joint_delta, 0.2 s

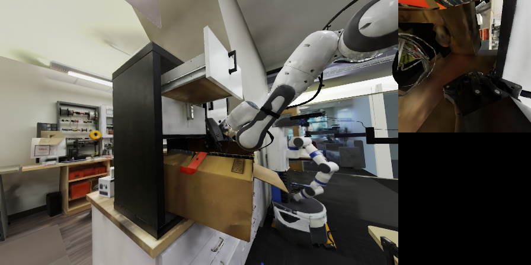R joints 18 21 -29 -117 -13 196 118, 776 -96 324, 84 -17 -51, 48 -20 85, 0. Camera 380 524 370, 57 -82 5, -82 -57 -5

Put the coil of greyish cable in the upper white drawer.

R476509536523490472501499
